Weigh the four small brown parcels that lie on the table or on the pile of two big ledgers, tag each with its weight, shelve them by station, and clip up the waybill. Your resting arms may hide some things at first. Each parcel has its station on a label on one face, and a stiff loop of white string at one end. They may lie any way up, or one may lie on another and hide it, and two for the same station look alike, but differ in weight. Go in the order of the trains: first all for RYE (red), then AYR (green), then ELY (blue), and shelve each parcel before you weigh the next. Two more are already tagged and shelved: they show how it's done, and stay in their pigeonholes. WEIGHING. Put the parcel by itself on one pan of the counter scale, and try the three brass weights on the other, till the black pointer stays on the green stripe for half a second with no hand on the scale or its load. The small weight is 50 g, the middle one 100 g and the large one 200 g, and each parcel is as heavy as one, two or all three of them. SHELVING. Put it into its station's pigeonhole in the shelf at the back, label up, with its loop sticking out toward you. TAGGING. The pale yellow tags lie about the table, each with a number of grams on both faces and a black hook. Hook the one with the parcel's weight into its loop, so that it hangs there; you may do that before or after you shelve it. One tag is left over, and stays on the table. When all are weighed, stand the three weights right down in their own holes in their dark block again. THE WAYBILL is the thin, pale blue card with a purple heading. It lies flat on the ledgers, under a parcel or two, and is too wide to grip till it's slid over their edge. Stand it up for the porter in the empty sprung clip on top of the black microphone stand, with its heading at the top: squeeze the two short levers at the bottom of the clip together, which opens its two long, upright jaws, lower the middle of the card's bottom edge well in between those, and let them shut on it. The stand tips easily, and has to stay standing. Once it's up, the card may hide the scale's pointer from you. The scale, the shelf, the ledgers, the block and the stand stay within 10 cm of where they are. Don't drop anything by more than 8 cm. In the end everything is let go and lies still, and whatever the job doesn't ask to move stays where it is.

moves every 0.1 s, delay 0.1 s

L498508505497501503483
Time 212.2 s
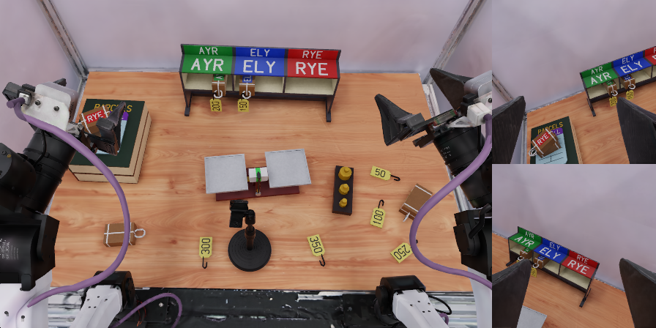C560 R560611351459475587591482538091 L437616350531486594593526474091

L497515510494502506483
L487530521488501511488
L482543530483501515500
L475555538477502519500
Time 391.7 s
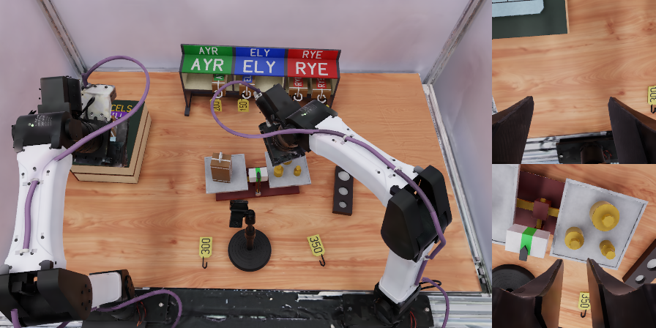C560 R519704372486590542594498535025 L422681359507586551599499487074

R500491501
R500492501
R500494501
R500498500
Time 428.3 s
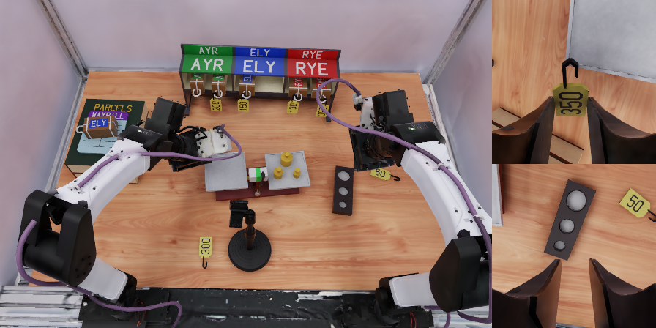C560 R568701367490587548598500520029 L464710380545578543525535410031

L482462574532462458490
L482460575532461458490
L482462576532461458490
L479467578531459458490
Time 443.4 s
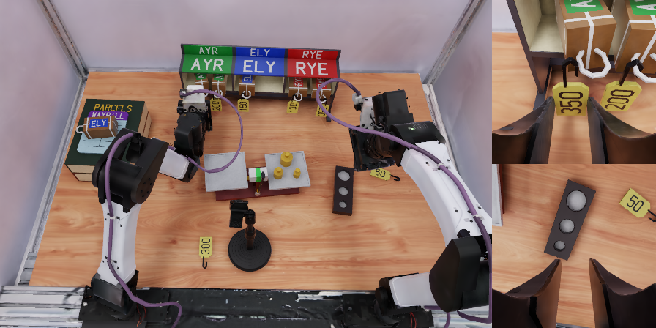C560 R568701367490587548598500520029 L463720428501510600600498499031

L496492502498487501490
L499482505501488499490
L497477508503490498490
L494478508504491497490
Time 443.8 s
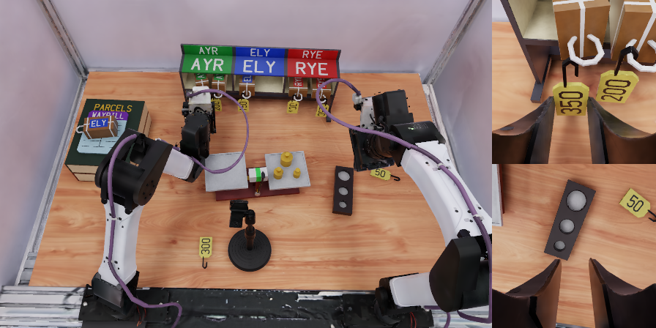C560 R568701367490587548598500520029 L465722426496515599600502504031

L492478508505492497490
L493478507505493497490
L494479507505494496490
L495479506505495496490
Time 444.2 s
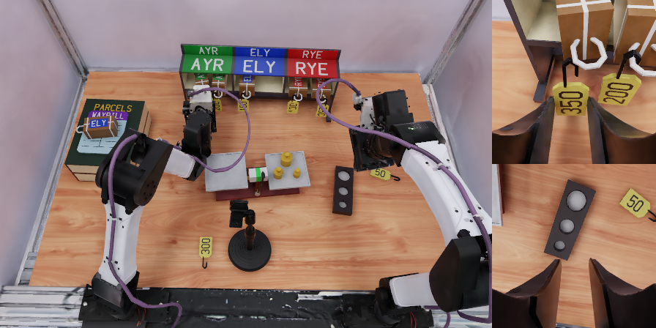C560 R568701367490587548598500520029 L464722427493515599600503507031

L496480506505496497490
L498483504504497497490
L499485503504499498490
L500488502503499498490
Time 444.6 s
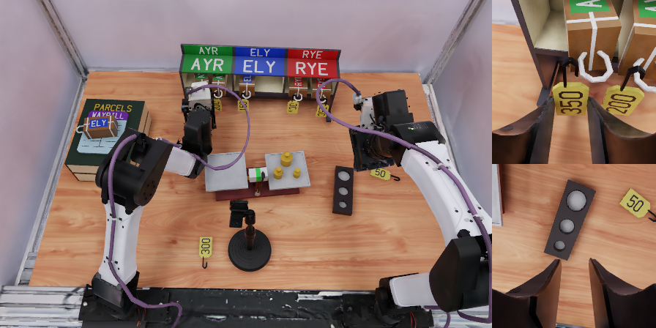C560 R568701367490587548598500520029 L463719428489513599599501510031

L500491500
L500493500
L500496500
hold
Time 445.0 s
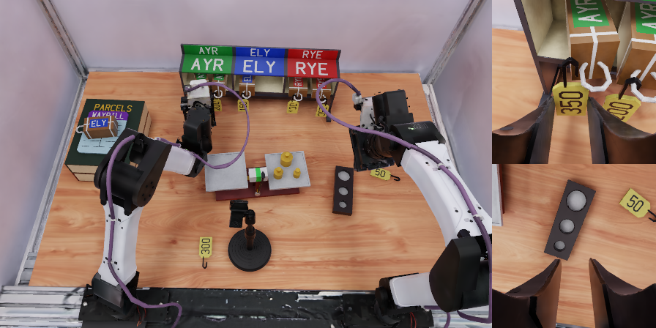C560 R568701367490587548598500520029 L463717428489511599599499511031

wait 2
L500499500
L500498500
L504499499500501500490
L507499498500502500490
L510499497
L512499496500503500490
L509499497
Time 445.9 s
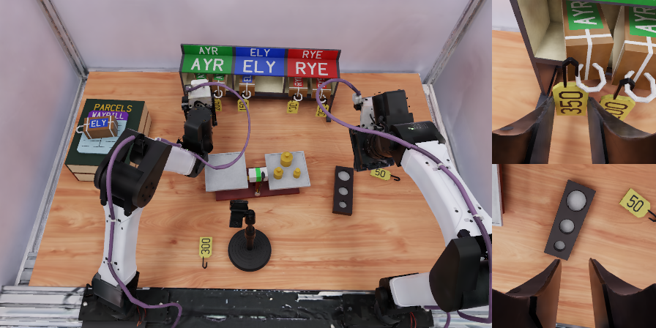C560 R568701367490587548598500520029 L465716428490511599599499510031

L505499498
hold
hold
L501502499
L501505499
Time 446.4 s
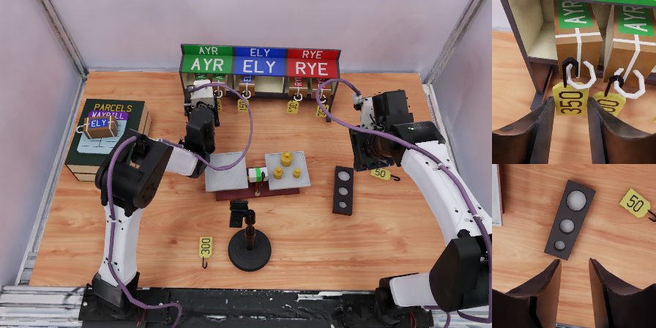C560 R568701367490587548598500520029 L466716428491511599600499509031

L501511499
L501516498
L500517498
L500518497
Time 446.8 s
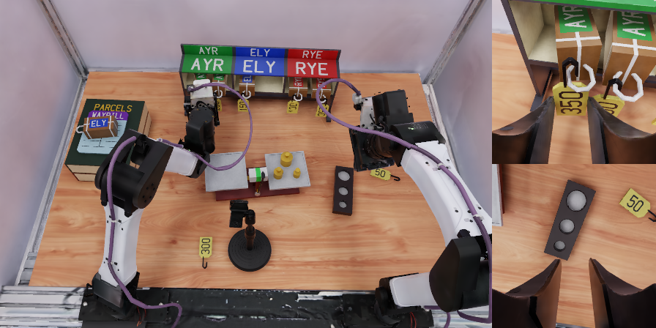C560 R568701367490587548598500520029 L466715428491510599600498509031

L500518497
L500518497
L500518497
L500518497
L500518497
L500517497497500502490
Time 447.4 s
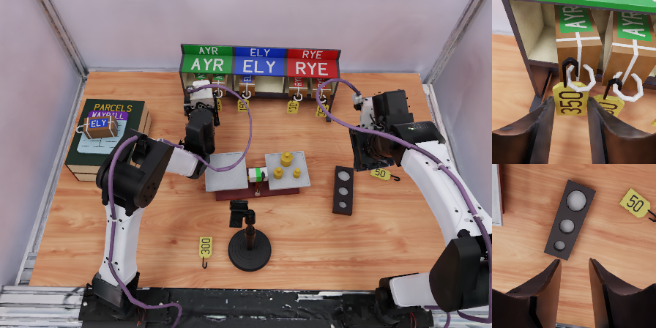C560 R568701367490587548598500520029 L466716428491508599600497509031

L500515497496500502490
L499510498497500502490
L499506499
L499504499
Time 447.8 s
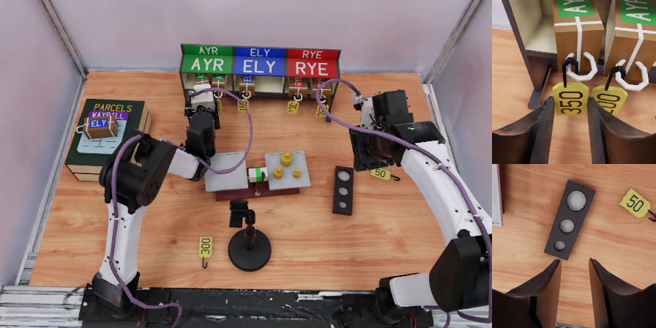C560 R568701367490587548598500520029 L466718427491509599600498509031

L499504499
L499504499
L499504499
L500504499
L500503500
L499503500
hold
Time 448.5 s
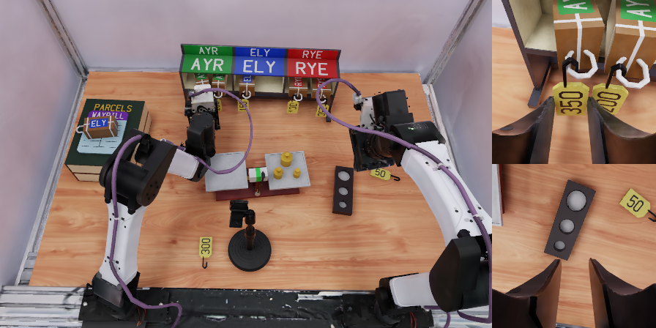C560 R568701367490587548598500520029 L466719427491510599600498509031

hold
hold
hold
hold
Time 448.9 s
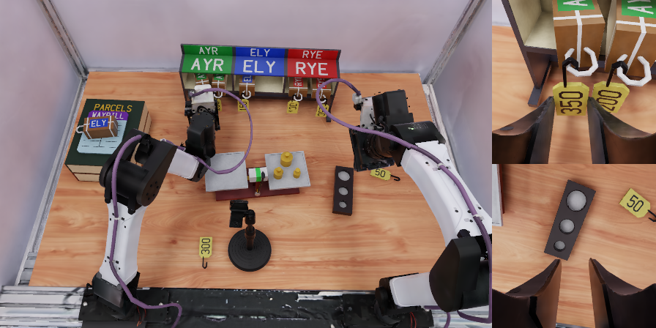C560 R568701367490587548598500520029 L466720427491511599600499509031

hold
L500498501
L500498501
L496498502
L493498503500499500490
L489498504500498500490
L489498504
L486498505500497500490
L483498505500496500490
